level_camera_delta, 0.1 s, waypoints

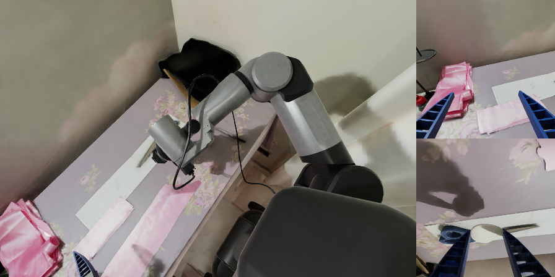R -153 695 254, -25 94 25, -71 0 -70, 50. L -378 583 -115, -62 25 75, 78 3 63, 102. Camera 757, 1 92 40, 100 -1 0

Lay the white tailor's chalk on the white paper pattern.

R466502478500484500458
